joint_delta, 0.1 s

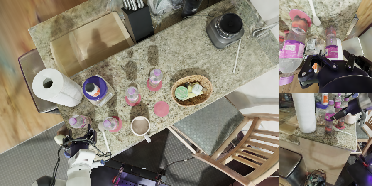R joints -22 -60 72 -152 104 152 -57, 402 345 144, 68 40 -61, -51 86 0, 86. Camera 487 80 1079, 16 5 -99, 28 -96 0

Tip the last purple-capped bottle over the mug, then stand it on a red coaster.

R443514537537530496468501
